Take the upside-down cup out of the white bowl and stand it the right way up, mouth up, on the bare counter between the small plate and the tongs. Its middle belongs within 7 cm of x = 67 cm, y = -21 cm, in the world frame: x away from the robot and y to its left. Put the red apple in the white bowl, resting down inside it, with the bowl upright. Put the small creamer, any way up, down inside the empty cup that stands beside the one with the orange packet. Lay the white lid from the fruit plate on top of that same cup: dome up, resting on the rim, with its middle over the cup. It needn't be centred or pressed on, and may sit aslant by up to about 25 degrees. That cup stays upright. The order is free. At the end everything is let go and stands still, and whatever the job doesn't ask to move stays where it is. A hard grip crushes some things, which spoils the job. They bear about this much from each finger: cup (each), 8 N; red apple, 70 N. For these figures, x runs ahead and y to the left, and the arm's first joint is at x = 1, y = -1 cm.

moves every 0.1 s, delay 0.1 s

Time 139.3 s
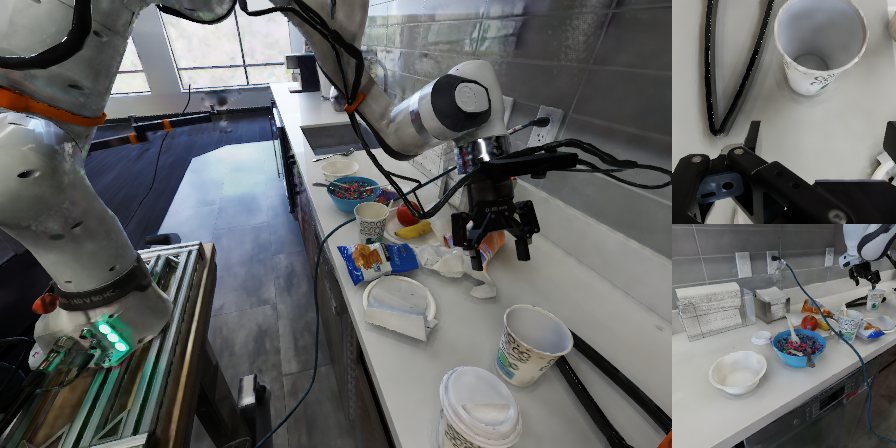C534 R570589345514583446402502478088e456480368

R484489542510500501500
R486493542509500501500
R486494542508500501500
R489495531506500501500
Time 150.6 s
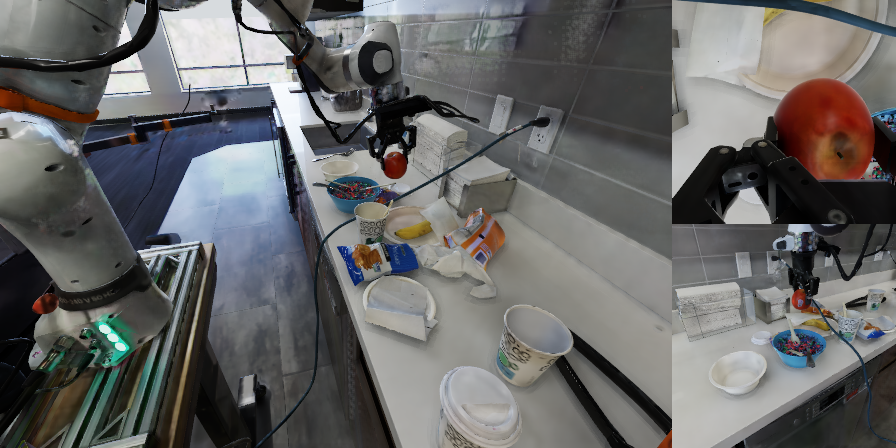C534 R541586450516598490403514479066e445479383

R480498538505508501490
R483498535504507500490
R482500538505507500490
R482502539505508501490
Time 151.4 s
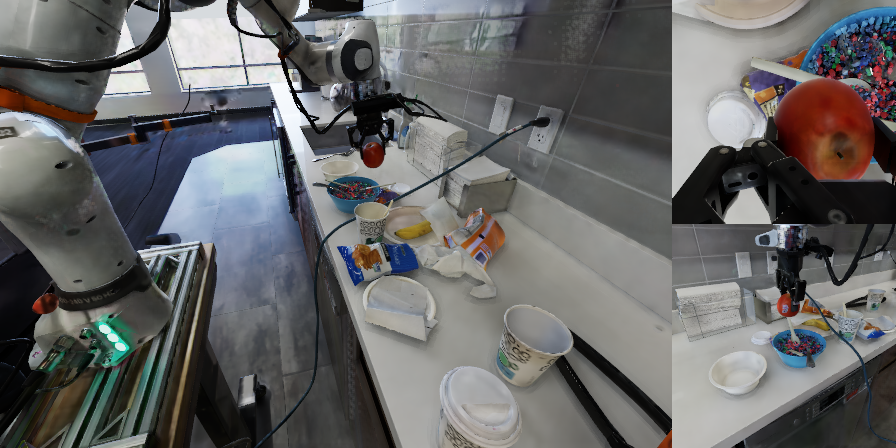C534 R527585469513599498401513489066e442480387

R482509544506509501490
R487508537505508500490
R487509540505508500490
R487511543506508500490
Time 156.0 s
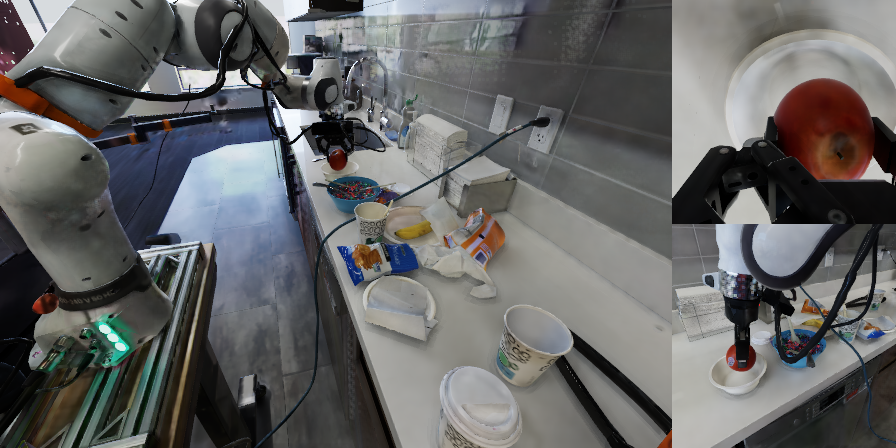C534 R500607513508599513401506514066e439501407

R506520507
R505516507
R505513507
R504512507
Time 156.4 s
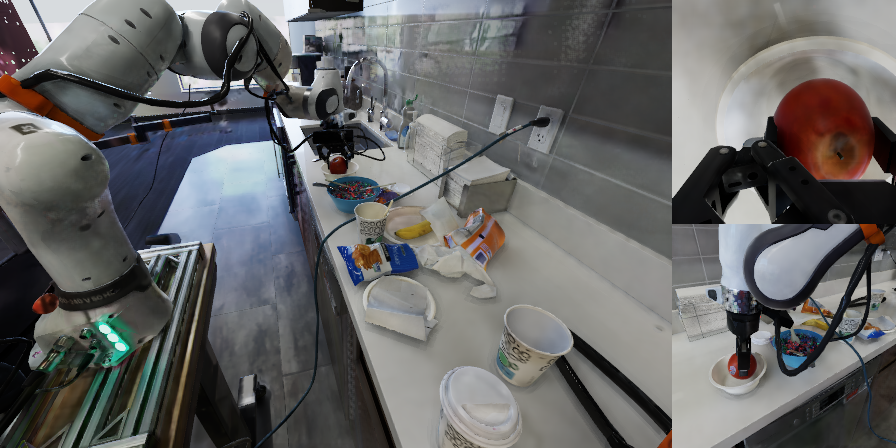C534 R500613513508599513401506514066e439505408

R504513506
R504514506
R504514506
R504513506
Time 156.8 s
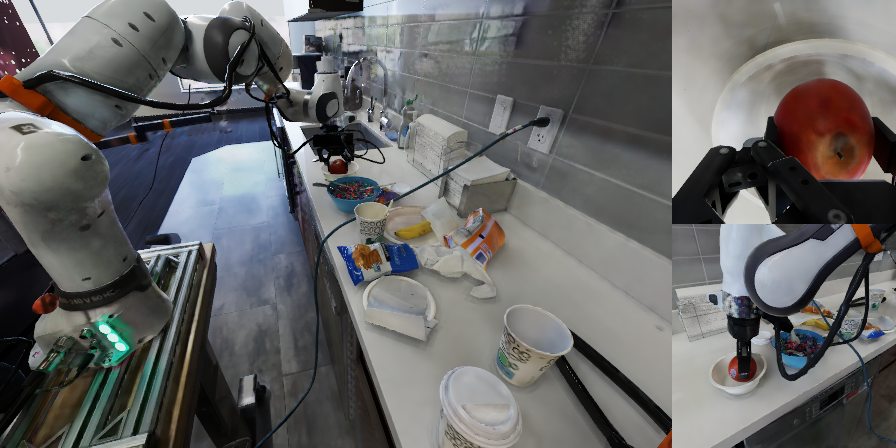C534 R500616513508599513401506514066e440507408

R504510506
R505507506
R505505506
R504503506
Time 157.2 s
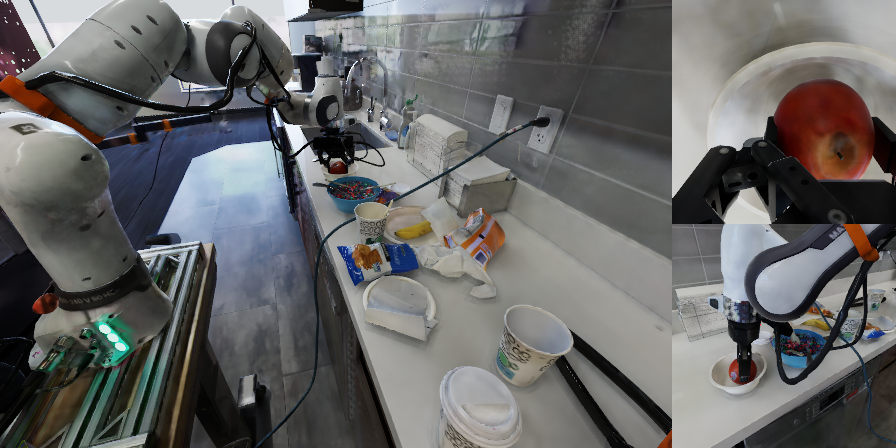C534 R500618513508599513401506514066e440508409

R504503505
R504504505
R503504504
R503504503
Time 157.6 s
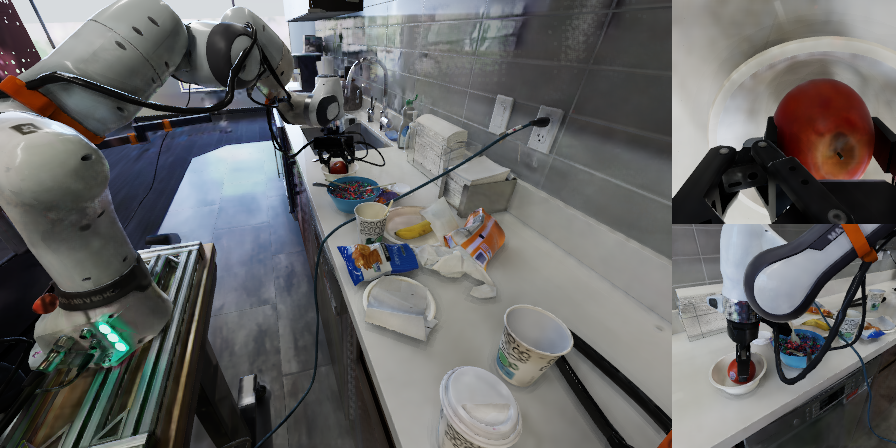C534 R501618514508599514401506514066e440509409

R502502502
hold
hold
hold
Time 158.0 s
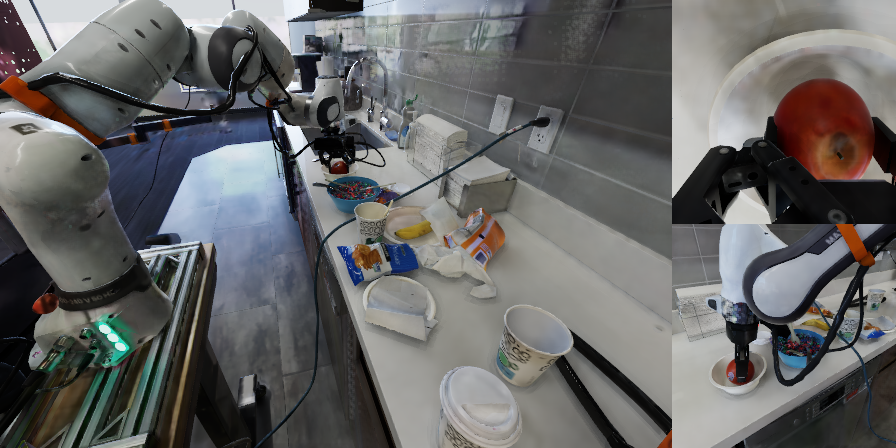C534 R501618515509599514401507515066e440510409

hold
hold
hold
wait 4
R500501498500500501514
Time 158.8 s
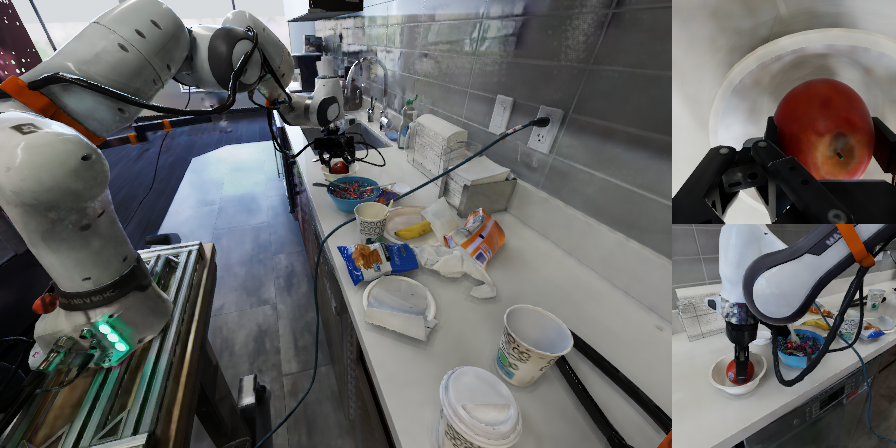C534 R501618515509599514401507515066e440510409

R500501498500500501511
R500501499500500501511
R500501499500500501505
hold
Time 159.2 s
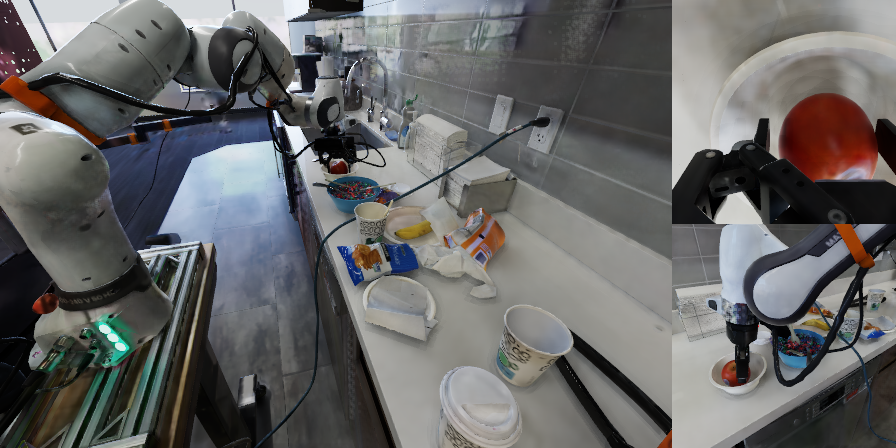C534 R502619514509599514401507515077e440511409

R498498501
R498498501
R498498501
R498498501
R498499500
hold
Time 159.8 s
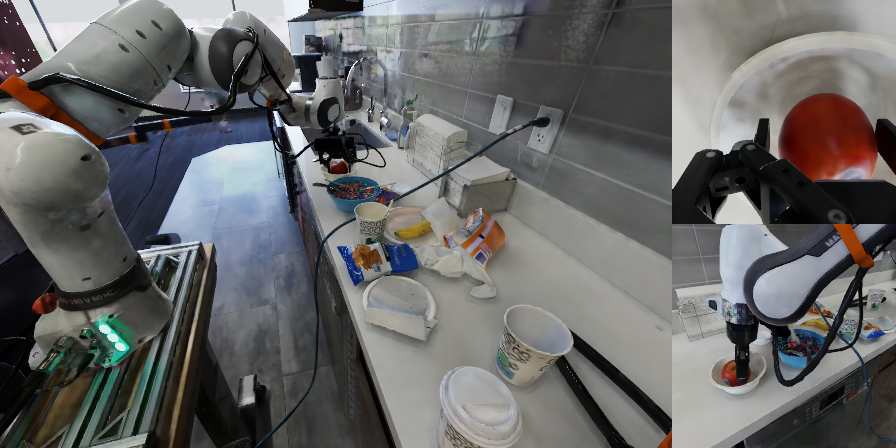C534 R502619515509599514401507515077e440511409

R499484498
R498469497
R497453495
R494442492
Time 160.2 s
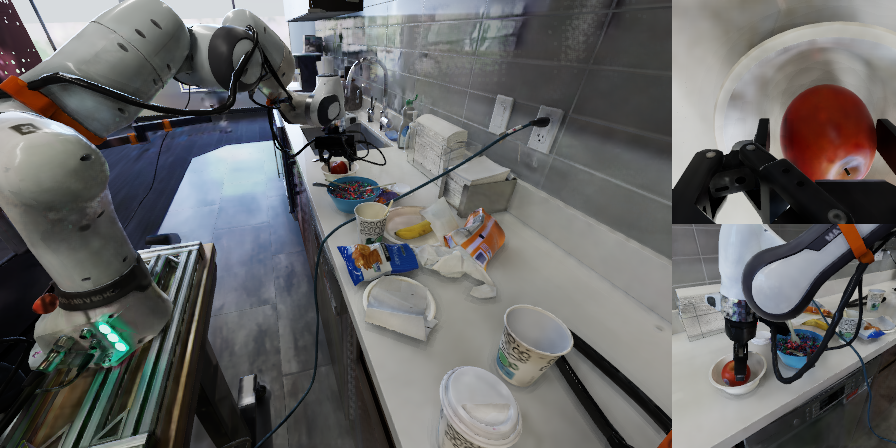C534 R502615516510598516401507515077e440509409

R489439486
R485440481497499501500
R480442476497499502511
R477444473496499502511
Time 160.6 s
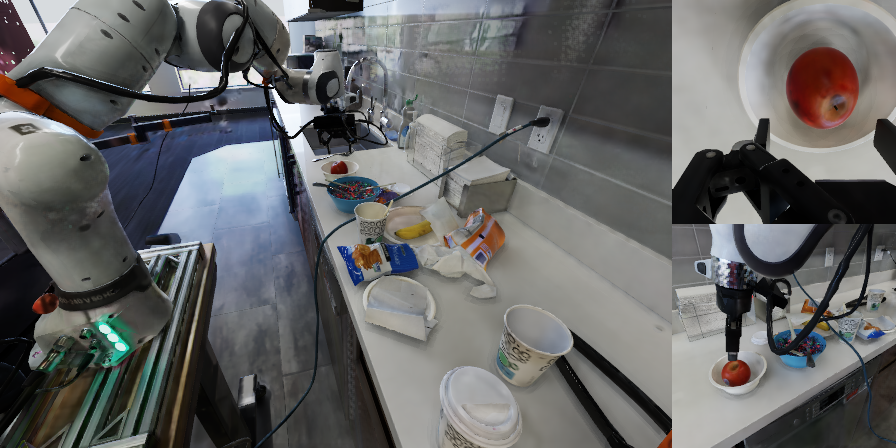C534 R502598517510598518401508515078e439500406

R480461474496500502509
R484478477496500502500
R488493480496500501500
R491502483497500501500
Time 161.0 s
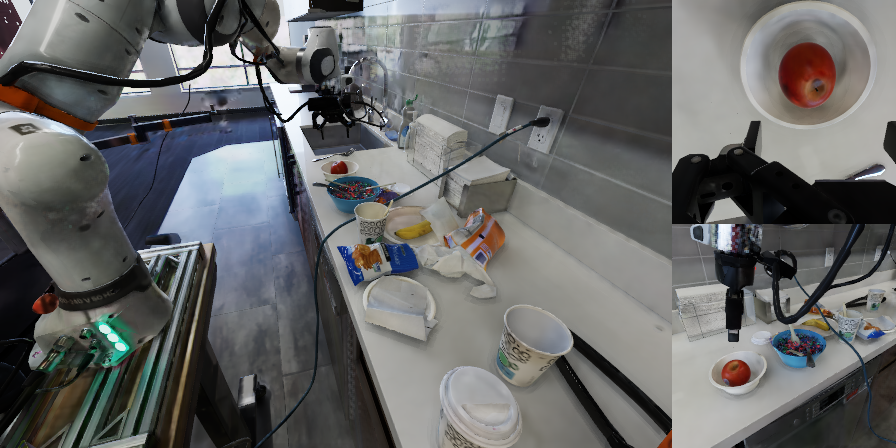C534 R499585514510598517401508514088e436491402

R493503486497501501500
R494501488
R496498491
R497496493
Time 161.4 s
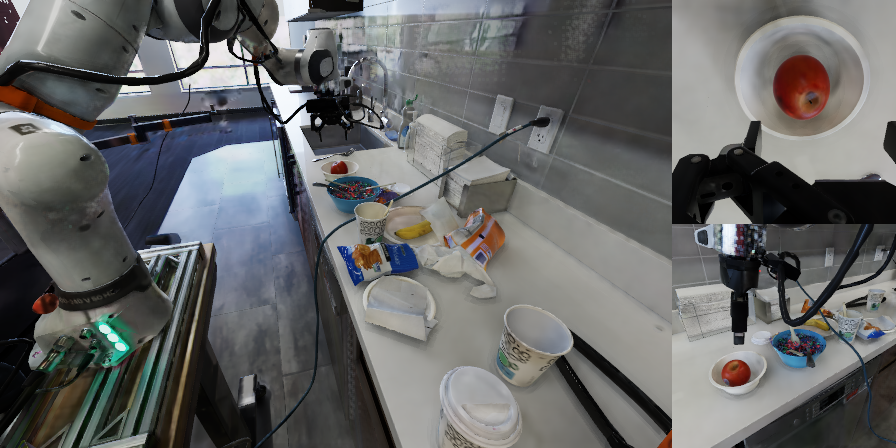C534 R497587512509598515401507514088e436489401

R499496495
R500498497
hold
R502501500
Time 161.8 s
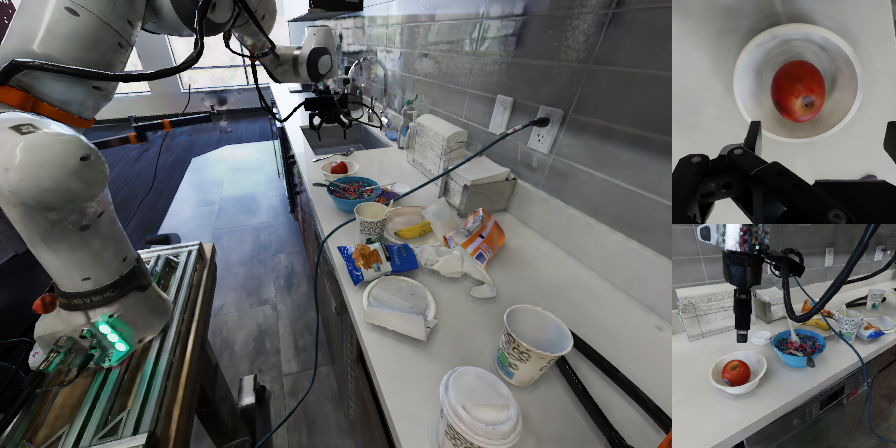C534 R496585510509598515401507514088e435487400

R502502501
R502502502
R501501502
R501501502
R501501503
R501501503
R501501503
R501501503
R501501503
R501501503
R501501502
R501501502
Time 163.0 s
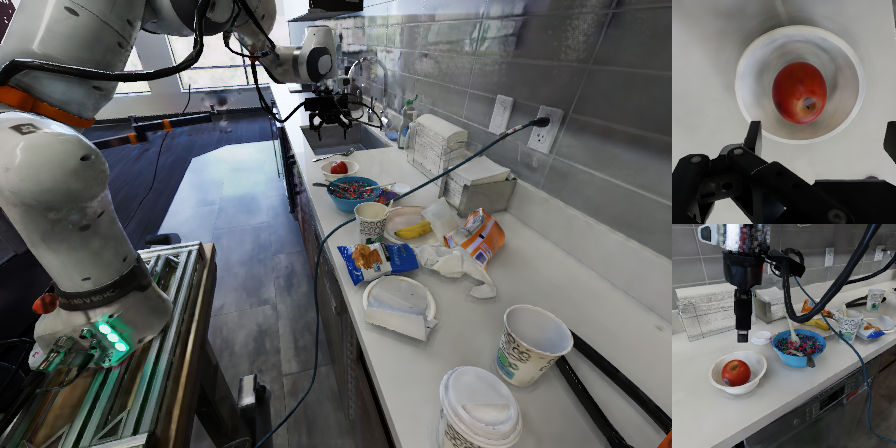C534 R497586510509598515401507515088e435487400

hold
hold
hold
hold
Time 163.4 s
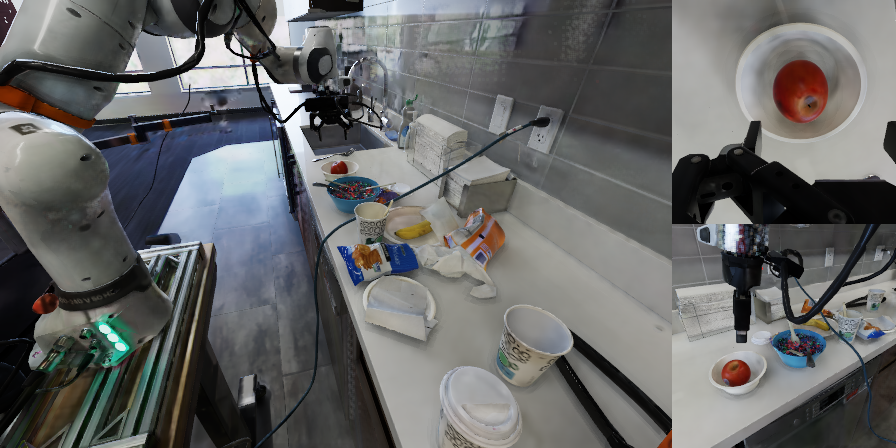C534 R497586511509598515401507515088e435488401

hold
hold
hold
hold
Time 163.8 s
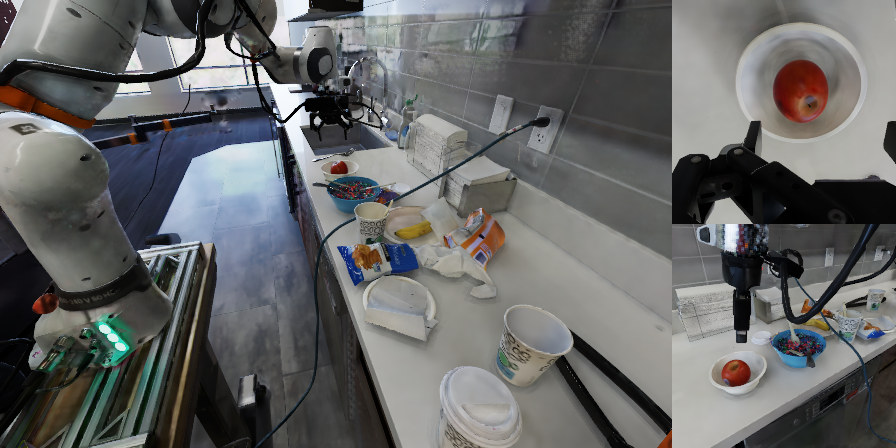C534 R497586511509598515401507515088e435488401

done
